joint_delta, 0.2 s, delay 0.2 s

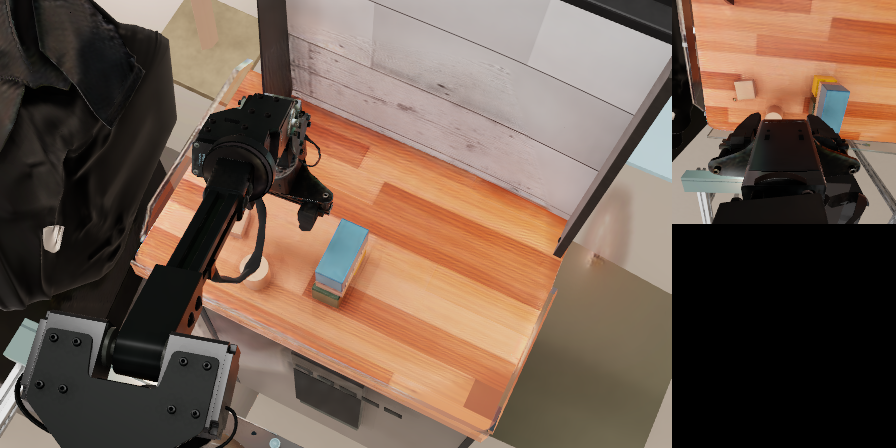R joints 14 -1 32 2 58 8, 256 53 119, 0 0 -100, 7 -100 0, 50. Camera -17 -130 887, 33 16 -93, 42 -91 0

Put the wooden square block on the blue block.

R622616502503386565502
